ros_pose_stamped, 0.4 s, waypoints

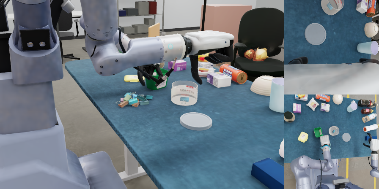R 410 -315 210, 42 43 -80, 85 11 51, 100, tips -25 72 137, -35 160 140, -32 79 89, -45 82 71, -59 81 57. L 373 11 63, -10 -60 -79, 96 14 -23, 51, tips -3 90 126, 14 133 146, 18 81 91, 33 83 75, 50 82 65. Camera -15 -868 413, 35 86 -38, 93 -38 0
right_pose: {position: {x: 0.4097, y: -0.3153, z: 0.2096}, orientation: {x: 0.588, y: 0.744, z: 0.316, w: 0.035}}
right_gripper: {position: 0.1000}
right_thumb: {thumb_x: -0.0249, thumb_y: 0.0720, thumb_z: 0.1371}
right_index: {index_x: -0.0349, index_y: 0.1602, index_z: 0.1397}
right_middle: {middle_x: -0.0324, middle_y: 0.0794, middle_z: 0.0894}
right_ring: {ring_x: -0.0450, ring_y: 0.0817, ring_z: 0.0711}
right_little: {little_x: -0.0595, little_y: 0.0811, little_z: 0.0569}
left_pose: {position: {x: 0.3732, y: 0.0114, z: 0.0629}, orientation: {x: 0.593, y: 0.738, z: -0.281, w: 0.158}}
left_gripper: {position: 0.0509}
left_thumb: {thumb_x: -0.0026, thumb_y: 0.0902, thumb_z: 0.1255}
left_index: {index_x: 0.0135, index_y: 0.1333, index_z: 0.1458}
left_middle: {middle_x: 0.0177, middle_y: 0.0808, middle_z: 0.0907}
left_ring: {ring_x: 0.0327, ring_y: 0.0829, ring_z: 0.0751}
left_little: {little_x: 0.0496, little_y: 0.0816, little_z: 0.0650}

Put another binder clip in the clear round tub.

right_pose: {position: {x: 0.4097, y: -0.3152, z: 0.2096}, orientation: {x: 0.589, y: 0.743, z: 0.316, w: 0.035}}
left_pose: {position: {x: 0.3693, y: 0.0144, z: 0.0178}, orientation: {x: 0.535, y: 0.772, z: -0.301, w: 0.164}}
left_gripper: {position: 0.0568}
left_thumb: {thumb_x: -0.0027, thumb_y: 0.0908, thumb_z: 0.1249}
left_index: {index_x: 0.0135, index_y: 0.1331, index_z: 0.1458}
